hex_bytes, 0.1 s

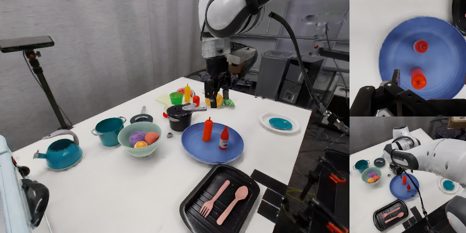R 160 299 554, 16 97 -17, -64 -3 -77, 88. Camera 496, -1 53 85, 100 2 0

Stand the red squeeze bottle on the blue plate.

7FF7FF7FB800800800005
